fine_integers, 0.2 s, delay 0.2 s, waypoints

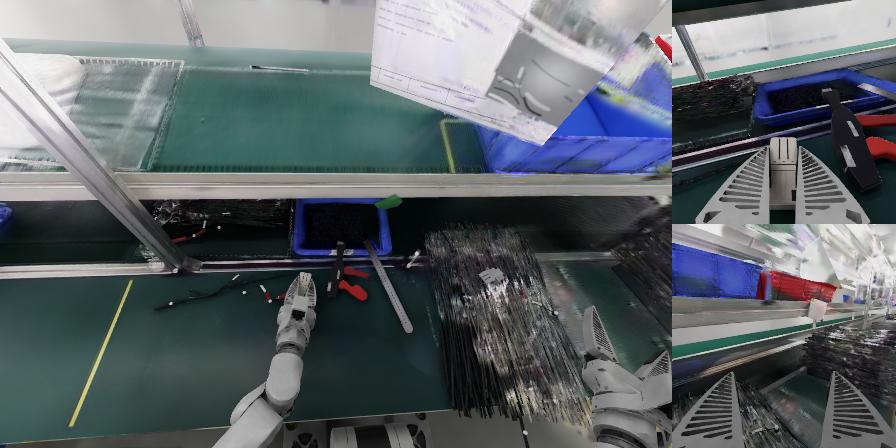R 254 -500 293, 70 -70 -14, -71 -70 0, 119. L 498 184 42, 90 -12 -41, -19 -97 -14, 35. Camera 160 149 830, 58 -8 -81, -6 -100 6
25415,-49956,29258,18980,-7898,16399,11890,49846,18391,4179,-26028,3731,-16915,3476

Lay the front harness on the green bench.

25436,-49933,29258,18969,-7915,16382,11889,49147,18148,4566,-26098,3715,-16940,4974
